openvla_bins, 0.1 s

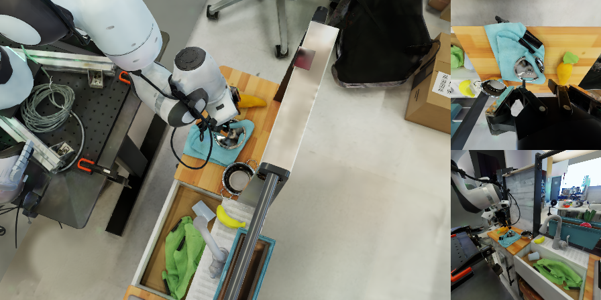R 21 -80 1201, 28 35 89, 33 -91 25, 58. Camera 1215, 0 -25 -97

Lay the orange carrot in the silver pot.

130 120 130 129 126 121 173
